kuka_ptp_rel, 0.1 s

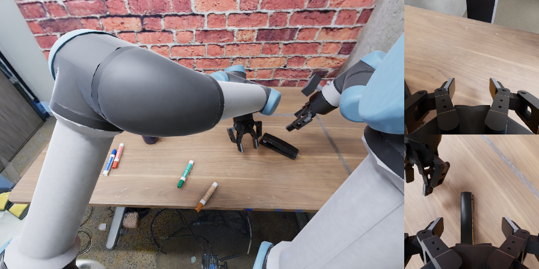R joints -211 -80 114 -126 -65 -84, 558 -301 155, 25 35 -90, 81 -59 0, 85. L joints -218 -47 75 -94 -123 132, 508 -143 67, -60 -21 -77, -31 95 -2, 52. Camera 39 24 639, 68 2 -73, 2 -100 -1

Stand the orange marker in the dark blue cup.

R: GRIP(85.0)
L: PTP_REL {A1 -1.31, A2 -1.21, A3 1.87, A4 1.94, A5 3.21, A6 5.16}
L: GRIP(51.8)
